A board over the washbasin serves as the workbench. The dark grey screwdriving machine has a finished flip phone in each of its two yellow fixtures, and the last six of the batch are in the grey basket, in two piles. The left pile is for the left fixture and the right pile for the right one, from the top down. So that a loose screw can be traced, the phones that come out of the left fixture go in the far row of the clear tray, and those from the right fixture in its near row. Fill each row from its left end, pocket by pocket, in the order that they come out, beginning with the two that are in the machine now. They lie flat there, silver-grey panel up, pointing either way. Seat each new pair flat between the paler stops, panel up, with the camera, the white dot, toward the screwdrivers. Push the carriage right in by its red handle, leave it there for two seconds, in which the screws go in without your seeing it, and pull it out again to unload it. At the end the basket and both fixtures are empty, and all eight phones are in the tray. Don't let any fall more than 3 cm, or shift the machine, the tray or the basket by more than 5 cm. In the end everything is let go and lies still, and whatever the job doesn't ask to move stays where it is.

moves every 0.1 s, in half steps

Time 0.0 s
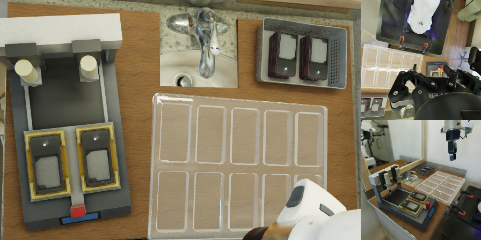C575 R550639208483595475403480487088e560547108

R475512513502500498500
R450522523505500497500
R450522523505500497500
R434530528505502495494
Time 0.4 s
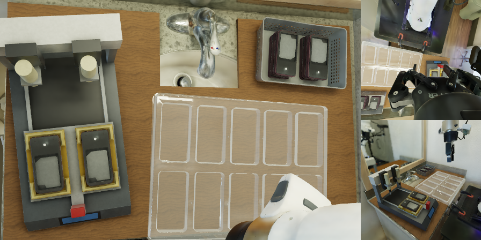C575 R546641211485596477403481486087e560546110

R427534533507504495494
R420536535507504495495
R414538536507504495500
R411538537507504495500
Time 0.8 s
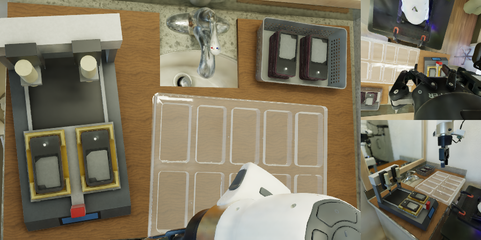C575 R535646216488597481402485485081e559545114

R413538538507504495500
R413538538507504495493
R413538540507504495493
R413536542507504495495
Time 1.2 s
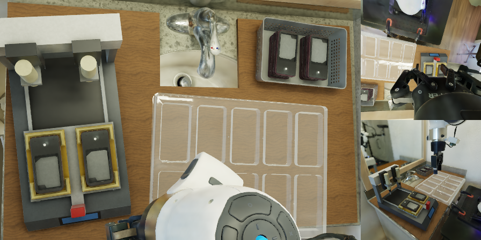C575 R524652221491599486402489485074e557543121

R410534543505502495500
R408534545505502497500
R410534545505504497500
R409538547507504497495
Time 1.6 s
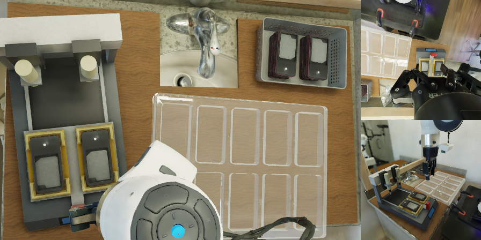C575 R512657227494599490401492485074e554541130

R409540547507504495495
R414540544505502495495
R416544544506502493500
R419548547508502494500
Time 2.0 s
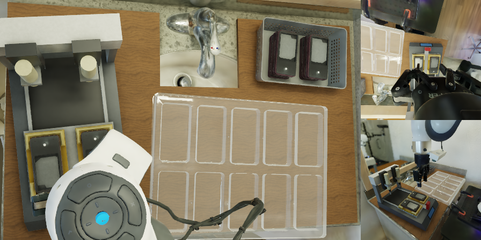C575 R500663232495600494401495486069e550541141

R422548546508502494500
R429552541506502493500
R436550537506502493500
R445546533505502495500
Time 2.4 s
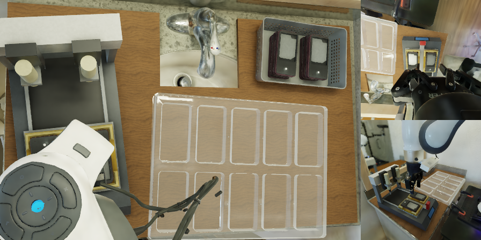C575 R491671237498600498401498486069e547543152

R454540529505502495500
R466534521
R476528517
R480522514
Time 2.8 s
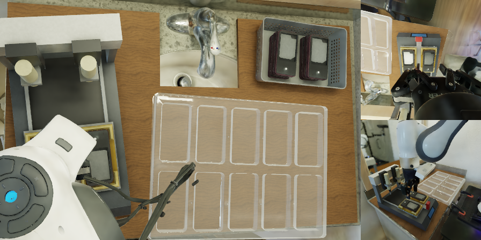C575 R487676239499600499401499486069e544544159

R485518511
R485516511
R486516509
R486518509
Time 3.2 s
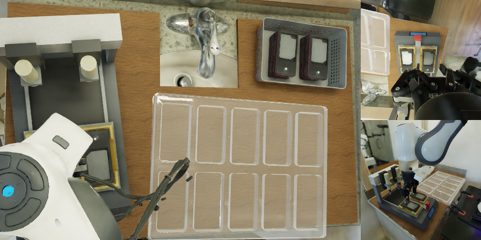C575 R486679240500600499401499486069e544545162

R488514508
R490508508
R490502506
R492498506
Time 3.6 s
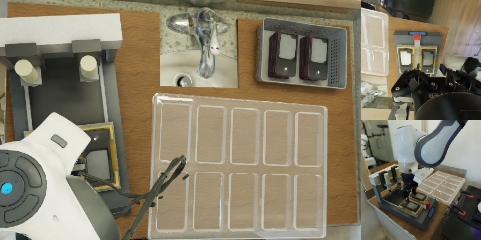C575 R485681240499600499401499486069e543546164

R492498506
R495498505
R495498503
hold
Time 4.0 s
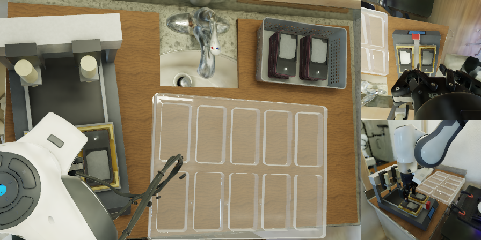C575 R484680240500600500401500486069e543546164

hold
hold
hold
hold
R501524504
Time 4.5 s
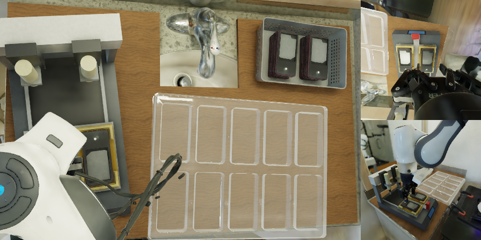C575 R484680240500600500401500487069e543546164

R501544506
R499548506
R497552505
R495548505
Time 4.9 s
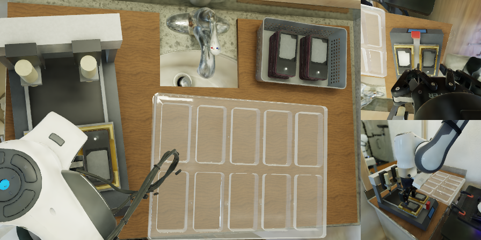C575 R484687241501600500401501486069e542548169

R495540505
R495532505
R495522503
R497516503
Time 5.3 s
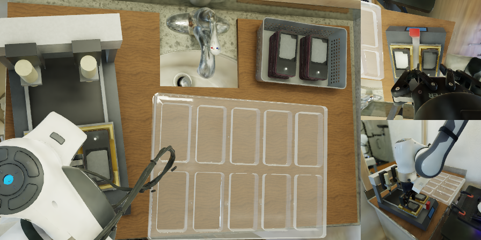C575 R484692241501600499401500486069e541550173

R497514503
R497516503
R498518502
R498516502
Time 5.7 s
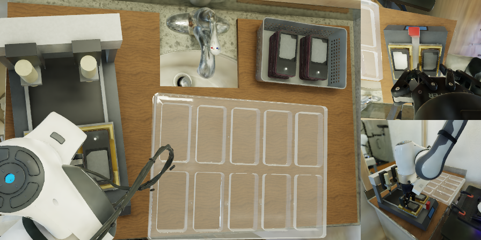C575 R484695241501600499401501486069e540551174

R498510502
R498504502
hold
hold
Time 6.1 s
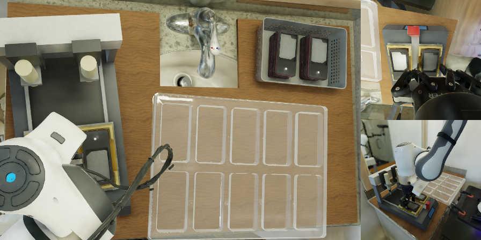C575 R484696242500600499401500486069e540552175

hold
hold
hold
hold
R502500498500500500460
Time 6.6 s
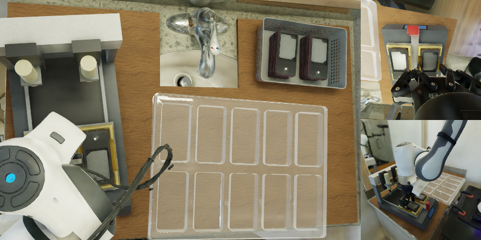C575 R484695242500600500401500486069e540552175

R502502498500500500460
R502500498500500500460
R500500498500500500460
R502474498500502500460
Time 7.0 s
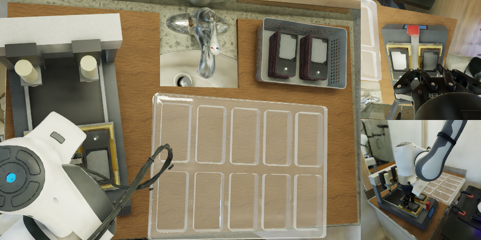C575 R484695242500600500401500487055e540551175

R502450498500502500460
R530426505500504500460
R555408509498506500490
R584424511498506500490
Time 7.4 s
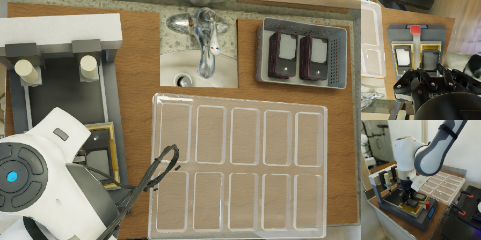C575 R486688245500600501401500489055e542549171

R604446511
R604472503496504499490
R603492499494504501490
R599500498494502501490
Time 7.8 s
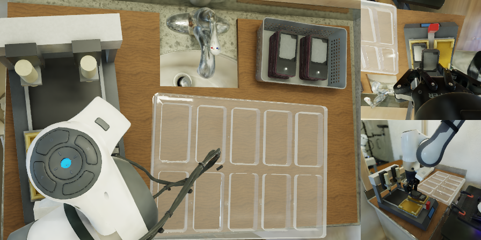C575 R501685248501600502400501493055e546546166

R590502500495502503490
R589502504
R591502506499502504490
R585500507
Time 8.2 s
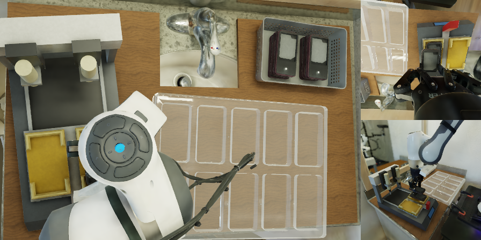C575 R513686250502600500400502495055e548546166

R586502509499502504490
R588502510499504504490
R584502511
R586504511499502504490
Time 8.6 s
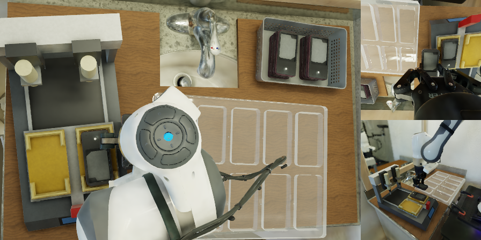C575 R528688253502600500400502498055e551546167

R586508511501502506490
R579510512501502506490
R579522512499502506490
R579534514499502504490
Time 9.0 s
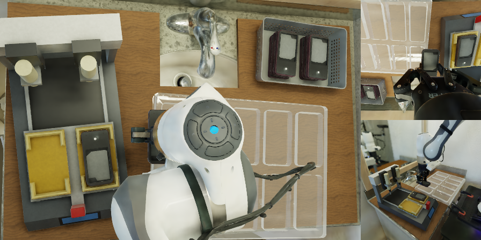C575 R541689256502600500400502501055e554547168

R571538514499502504490
R558554513499502504490
R546562513
R532562511499500504490
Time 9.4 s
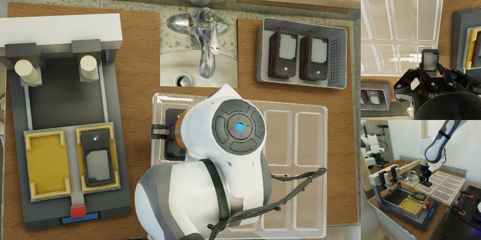C575 R549696257502600500400502504055e556549174

R520558511
R512552511
R506544512500498502490
R506536512
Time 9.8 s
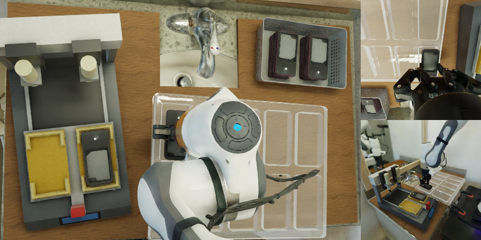C575 R551704257501600500400501505055e557552180

R506526510
R506520510
R504518509
R505520507
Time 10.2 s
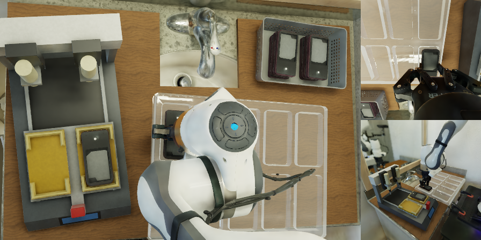C575 R551707257501600500400501504055e557554182

R505522507
R505520507
R505514507
R502508509
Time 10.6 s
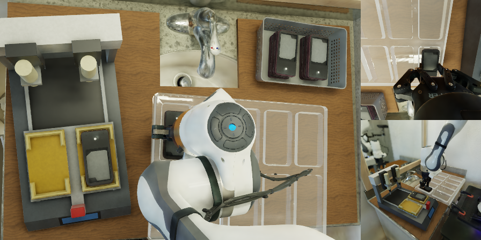C575 R551709257501600500400501504055e557555184

R502504509
R503502507
R503502505
R503502503
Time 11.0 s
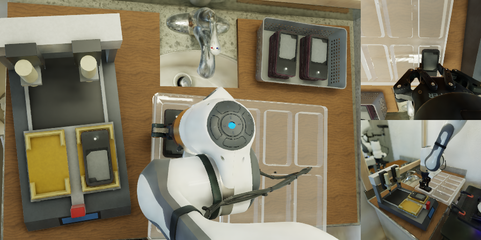C575 R551709258501600500400501504055e557555185

hold
hold
hold
hold
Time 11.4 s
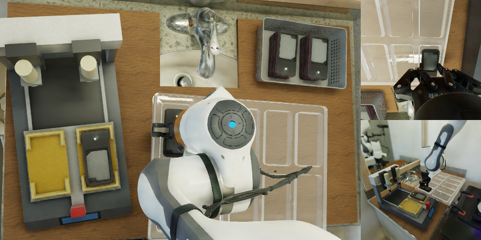C575 R551710258501600500400501504055e557555185

hold
hold
R496500499500500502515
R496500499500502502515
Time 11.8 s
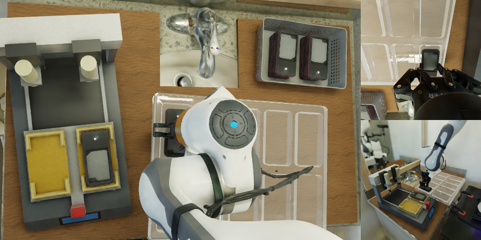C575 R552710258501600500400501503055e557555185

R496500499500502502515
R496500499500502502509
R496470499
R498442500
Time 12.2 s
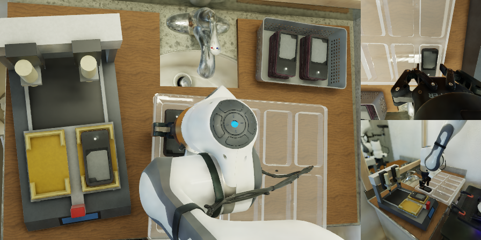C575 R552709259500600500400500503070e558555184

R518410512
R538386521
R558398532
R570422536
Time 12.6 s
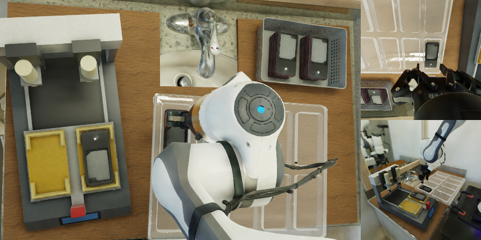C575 R558696264501600501400500504070e559551178

R566450534
R567478538
R568494542
R565502546
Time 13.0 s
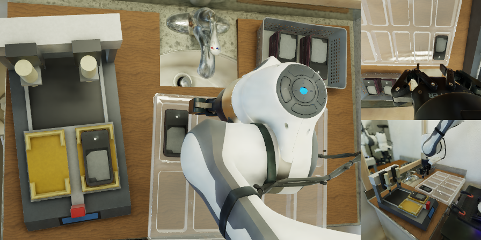C575 R569691270501600502400501504070e562551178

R568510551
R570512555
R568512554
R569512557
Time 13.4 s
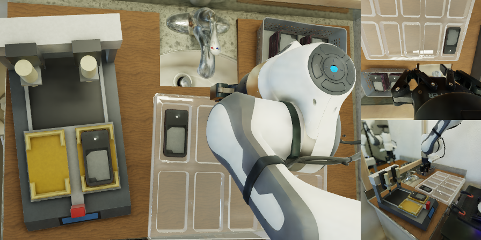C575 R580691277501600501400501504070e565555183

R571512559
R567512556
R569512557496502501500
R571512559
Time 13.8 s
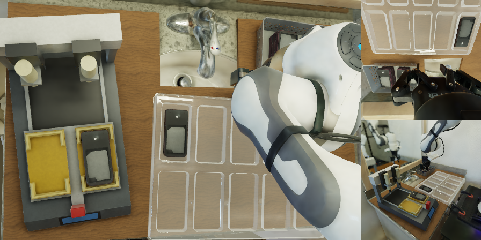C575 R591692285501600501400501504070e569560189

R567512558
R568512561
R570512561
R567512558
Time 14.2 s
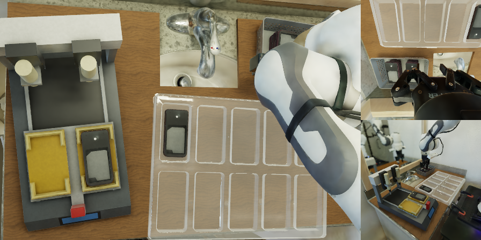C575 R602693293502600501400502504070e573565194

R563512555
R554512551
R545510545497502503500
R536510539
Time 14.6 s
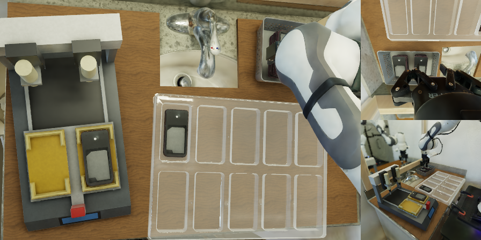C575 R611694299501600501400501505070e577571199

R527508533
R522508528
R515506522
R512506519
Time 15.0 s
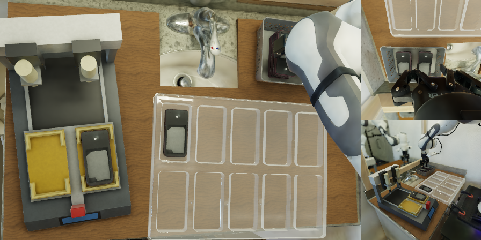C575 R615694303501600501400501505070e579575201

R511504517
R511504515
R513504513
R508504510
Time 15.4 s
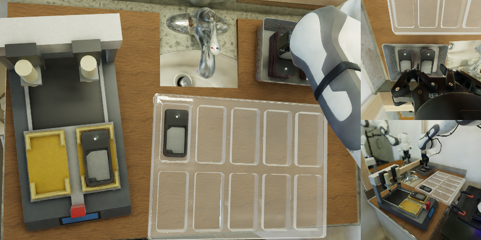C575 R618694305501600501400501505070e580577202

R503504507
R497504503
R495504503
R496504501
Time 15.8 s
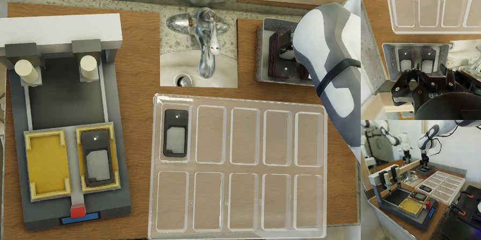C575 R618694306500600500400500505070e581578203

hold
hold
hold
hold
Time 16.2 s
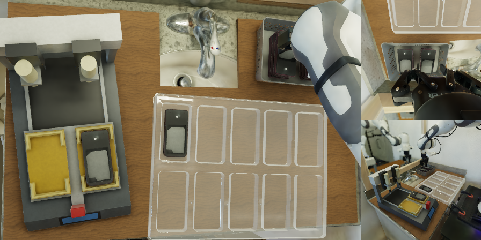C575 R618695306500600499400500505070e580579204

hold
hold
hold
hold
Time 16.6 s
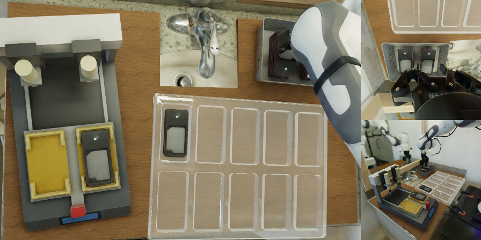C575 R618695306500600499400500505070e580579204

hold
R501514504500504500500
R503528507500506500500
R504532509500508500500
R504536509502508500500
R504534511502508498500
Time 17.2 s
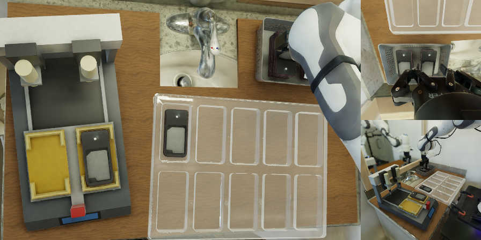C575 R618699305499600498400499507070e580581205

R504528511502506498500
R505524513505506497500
R505522513505506497500
R503522513505506497500
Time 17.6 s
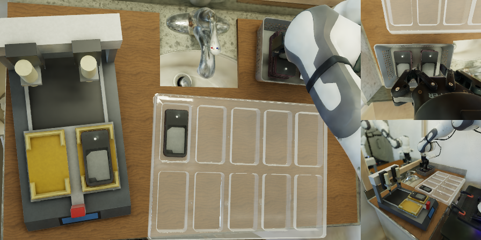C575 R618702305499600498400499507070e581583206

R503524513505506497500
R503518513505506497500
R503512513505504497500
R503508513505504497500
